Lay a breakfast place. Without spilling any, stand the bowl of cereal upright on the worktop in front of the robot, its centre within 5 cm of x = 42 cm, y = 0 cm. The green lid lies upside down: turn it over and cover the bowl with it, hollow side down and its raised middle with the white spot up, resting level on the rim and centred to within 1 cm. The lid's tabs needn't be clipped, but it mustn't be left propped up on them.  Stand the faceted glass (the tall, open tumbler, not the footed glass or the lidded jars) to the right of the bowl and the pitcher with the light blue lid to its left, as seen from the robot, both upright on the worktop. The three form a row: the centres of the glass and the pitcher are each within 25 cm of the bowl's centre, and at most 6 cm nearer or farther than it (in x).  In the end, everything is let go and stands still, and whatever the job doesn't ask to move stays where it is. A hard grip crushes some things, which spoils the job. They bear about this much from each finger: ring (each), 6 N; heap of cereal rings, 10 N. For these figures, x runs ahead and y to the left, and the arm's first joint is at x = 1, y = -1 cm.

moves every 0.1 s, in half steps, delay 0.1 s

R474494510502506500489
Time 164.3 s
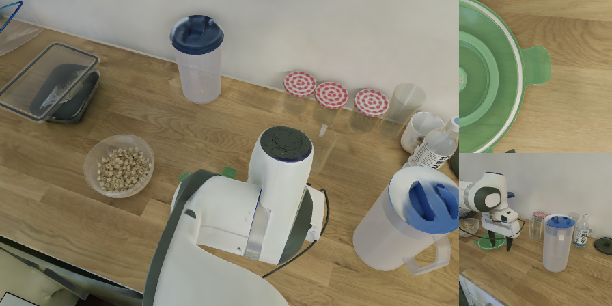C557 R513689319496600498595503470087e487569217

R448486518502514502489
R410476532503520505476
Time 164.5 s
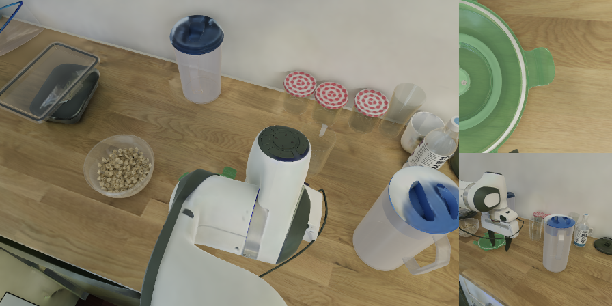C557 R512689319496600498595503468082e487569217

R395470536505526505481
R386468540505528505472
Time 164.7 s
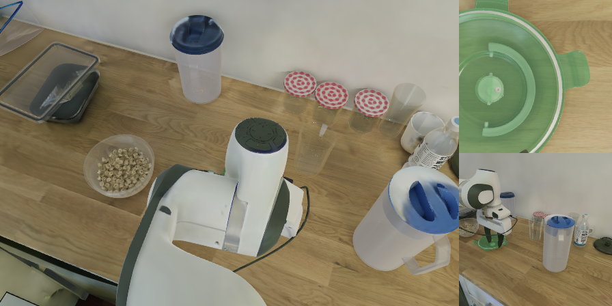C557 R500686323494600500591505459063e486569216

R388470539505528505480
R390470541505528505485
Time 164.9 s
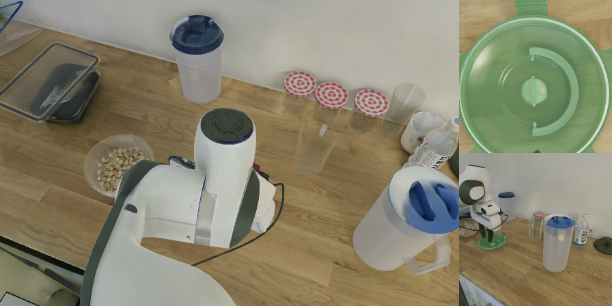C557 R488682327493600503586508450045e484569216

R390470541505528505493
R388472541505526505500
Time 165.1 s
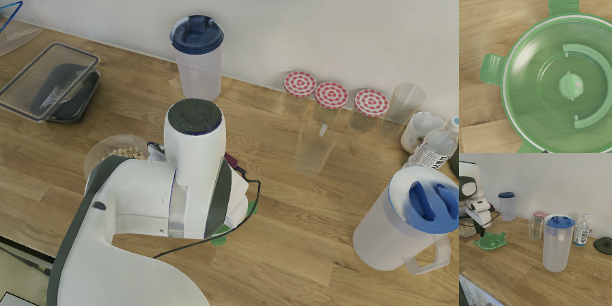C557 R477679332491599506580510441036e483570216

R390472541505528505500
R398474540505526505500
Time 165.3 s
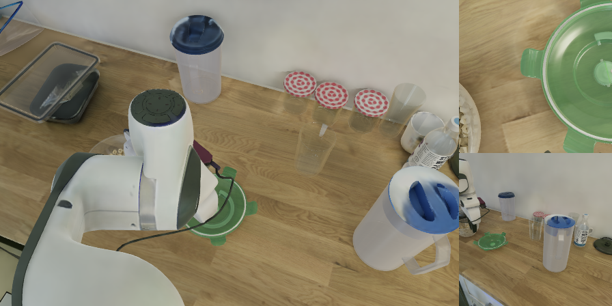C557 R468677335490599508576512436034e482570217

R403474537505524505500
R437482526502516502500
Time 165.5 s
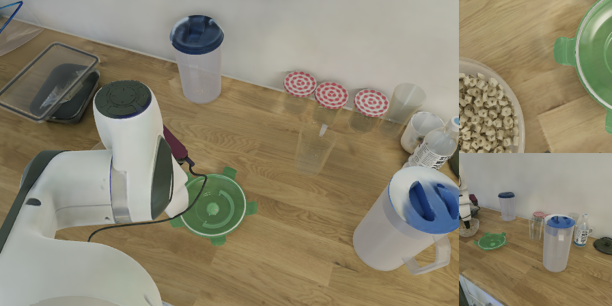C557 R456674339489599511568515429034e481570219

R461490516502510500500
R490498509
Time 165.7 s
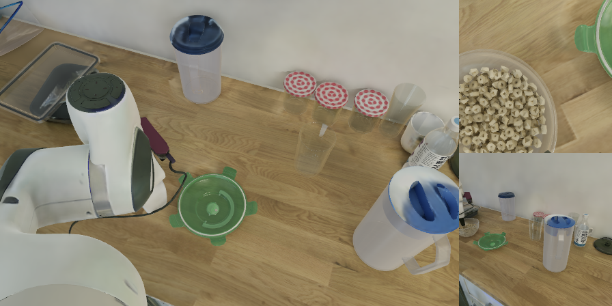C557 R448672341489599513564517425034e481570222

R497500504
hold
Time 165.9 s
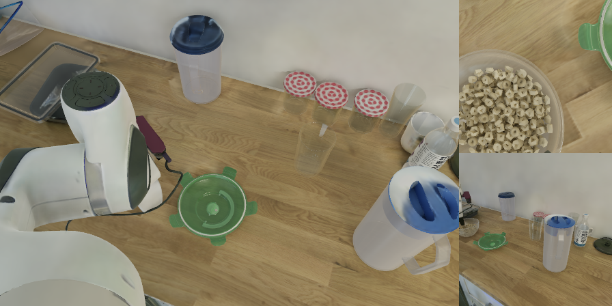C557 R447671342489598514562518423034e481570222

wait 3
R504528515
R507554530
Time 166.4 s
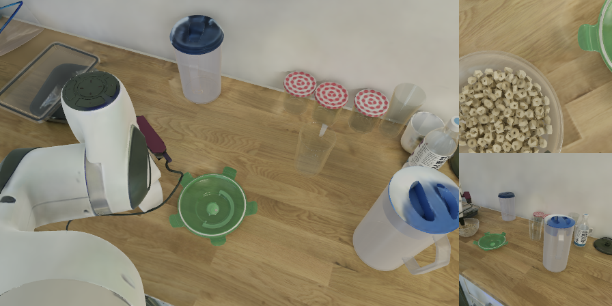C557 R447672343489598514562517423034e481570224

R507570534
R504560525
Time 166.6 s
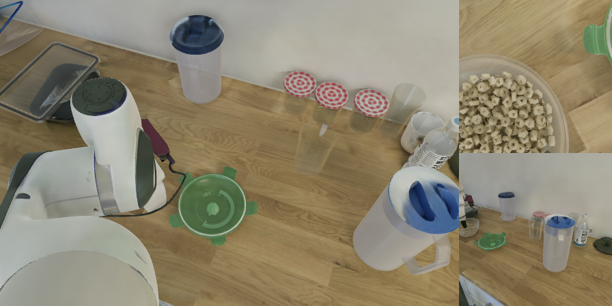C557 R448679346489598513562517423034e482570229

R498540510
R497534506
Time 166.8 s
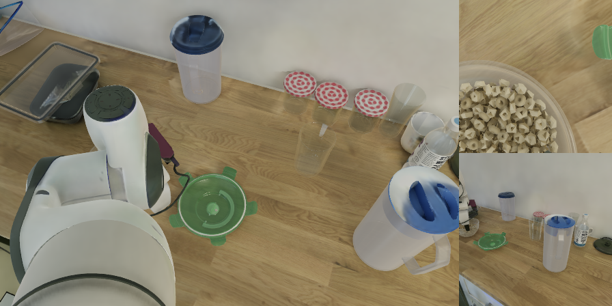C557 R448684348489598513562517423034e484571234

R499520504500500500466
R500506502500500500466
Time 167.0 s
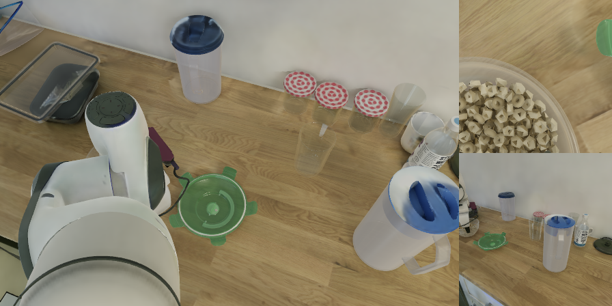C557 R448688348489598514562517423027e485572236

R500496500500500500481
R500496498500500500495
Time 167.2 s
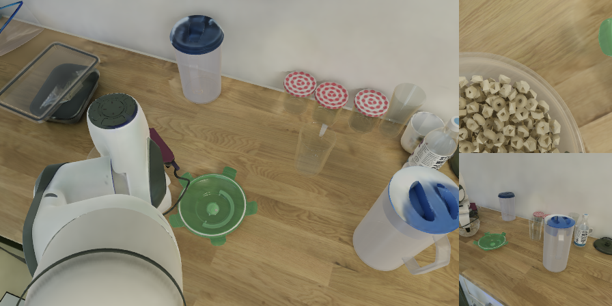C557 R448688348489598514562518423005e485572237

R500498500498500500495
R500498500498500500495
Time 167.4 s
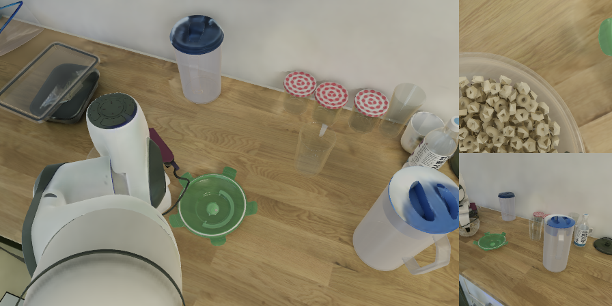C557 R448688348489598513562517423005e485572237

hold
hold
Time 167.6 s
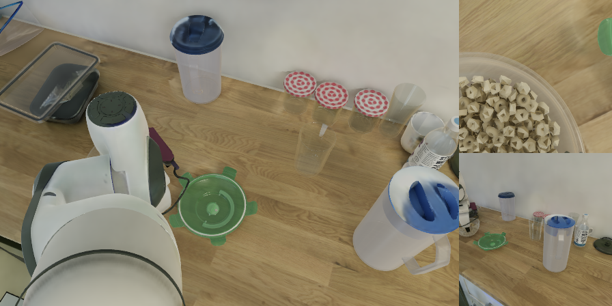C557 R448688348489599513562517423005e485572237

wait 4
R505470497
R509440495
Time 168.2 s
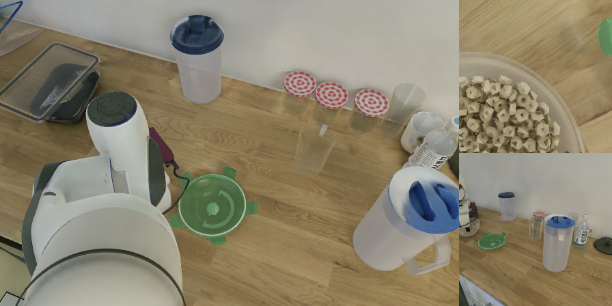C557 R448687348489599513562517423005e485572236

R530408480
R548402467
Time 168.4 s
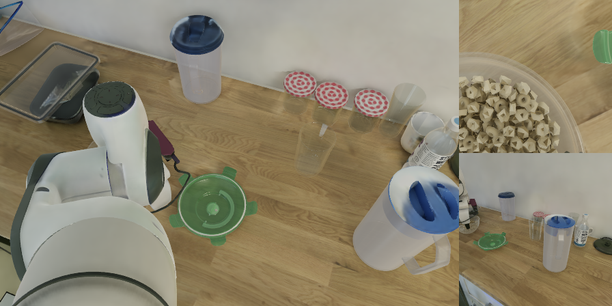C557 R449680348489599513562517423005e484571232

R581438450
R599474441
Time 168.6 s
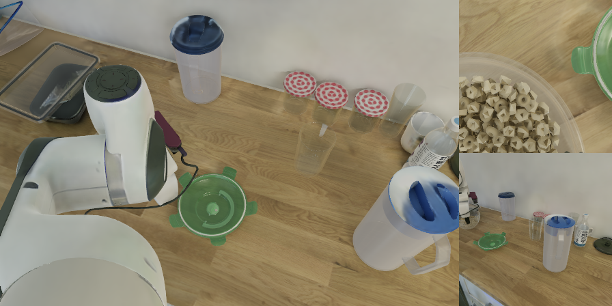C557 R456670345490599513562517423005e482570223

R608504434
R603502438
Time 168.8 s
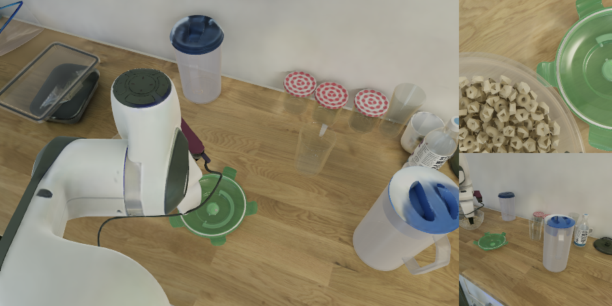C557 R467669338490599512562516423005e481570215

R601496437
R602498435
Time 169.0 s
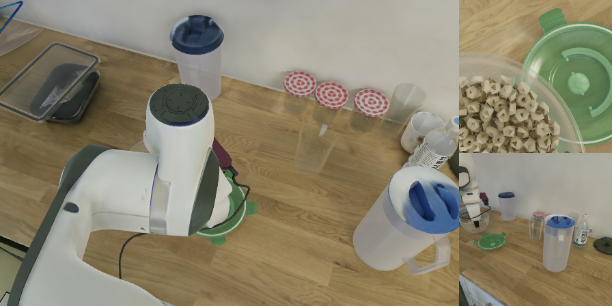C557 R478669332490599513562516423005e480570209

R604500436
R604500436
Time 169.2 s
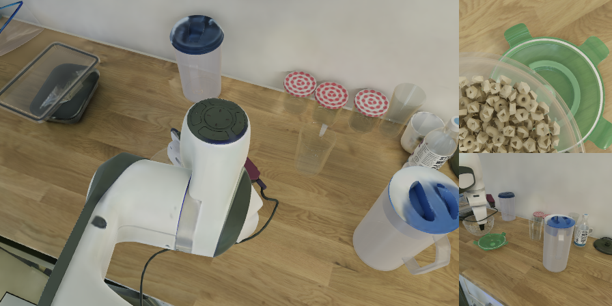C557 R489669326490599513562516423005e479571203

R605498438
R605498438
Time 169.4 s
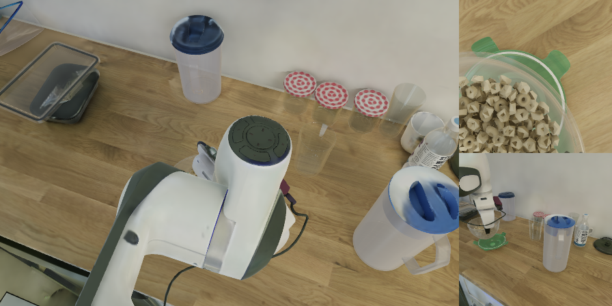C557 R500669319489599513561517423005e478572198

R603500438
R603500438
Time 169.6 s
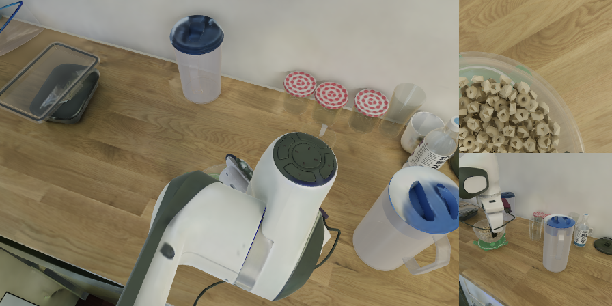C557 R511669313489599513561517423005e478573196

R597512441
R590524446
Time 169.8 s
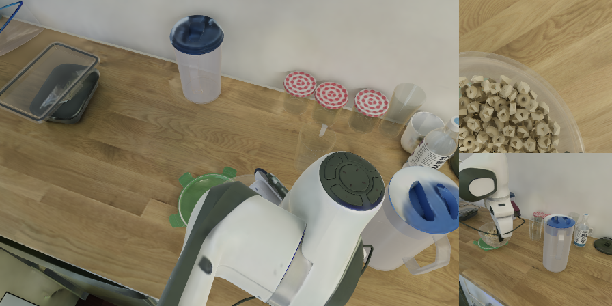C557 R522669307489599513561517423005e477574194

R556558465
R531580485
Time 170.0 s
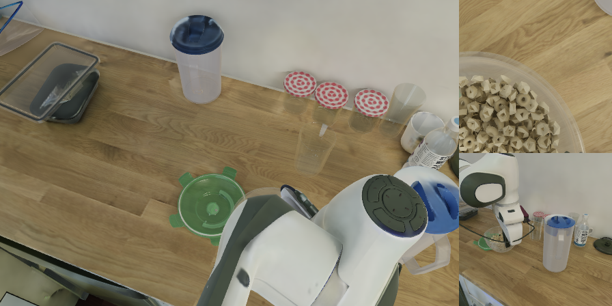C557 R531673301489599512561517423005e478573195

R506576499
R504552501
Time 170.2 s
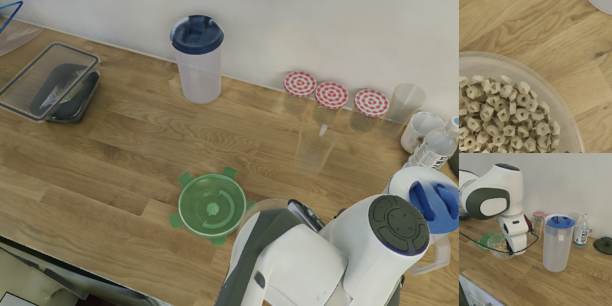C557 R533681300489599512562516423005e480572198

R500526502
R498524500
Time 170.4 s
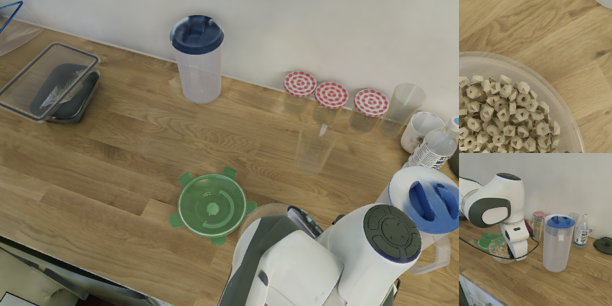C557 R534686300490599512562516423005e482571201

R498514502
R498504502
